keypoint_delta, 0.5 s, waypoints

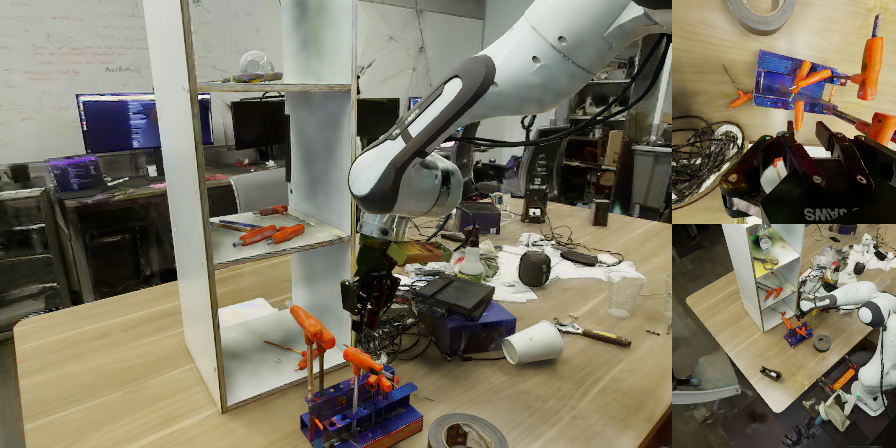R 51 405 697, -16 98 -13, -72 -20 -67, 31. Camera 596, 0 29 96, 100 1 0

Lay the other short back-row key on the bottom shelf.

R494553494500500503491497500
